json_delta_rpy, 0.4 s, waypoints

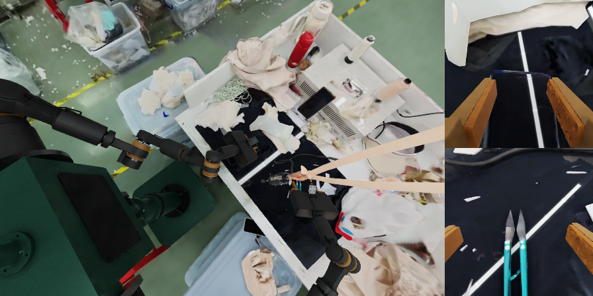R 644 -358 494, 49 51 -71, 72 -69 0, 72. L 586 -83 512, 66 -11 -74, -16 -99 0, 34. Camera 368 -141 1228, 14 17 -98, 79 -62 0

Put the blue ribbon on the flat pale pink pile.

{"right": {"position": {"x": 0.0, "y": 0.1, "z": 0.1}, "grip": 0.99}, "left": {"position": {"x": 0.9, "y": -0.9, "z": 3.4}, "rotation": {"roll": 0.0, "pitch": 0.0, "yaw": 0.1}, "grip": 0.42}}
